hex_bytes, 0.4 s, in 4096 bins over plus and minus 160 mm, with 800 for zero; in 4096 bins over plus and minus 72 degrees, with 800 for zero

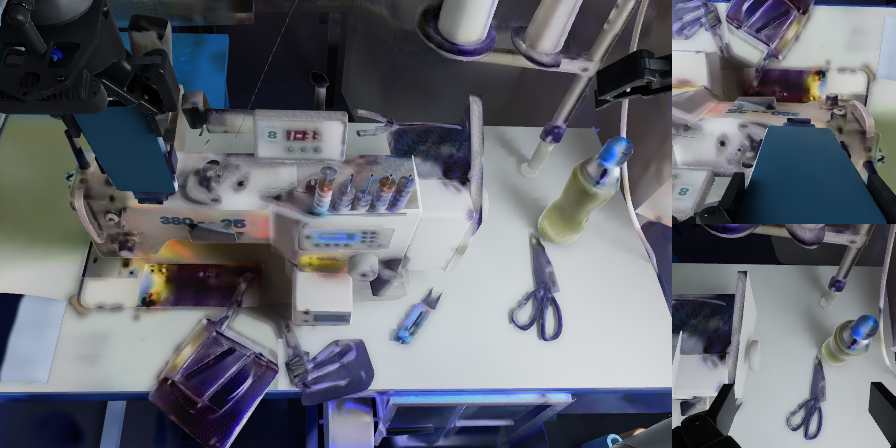R 356 382 429, -2 88 48, 100 -2 6, 88. L -200 425 391, 2 99 12, -100 2 -5, 79. Camera 825, 6 83 55, 100 -7 0

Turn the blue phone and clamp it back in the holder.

80080080080080080000080880383A8008008008C9
